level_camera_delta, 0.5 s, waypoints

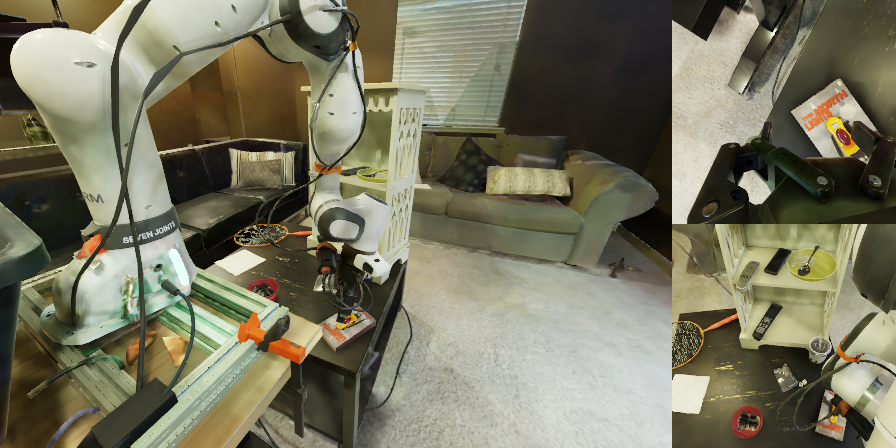R 6 538 597, -27 96 -9, -6 8 100, 85. Camera 674, 0 41 91, 100 0 0

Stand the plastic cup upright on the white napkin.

R456536524504563526501
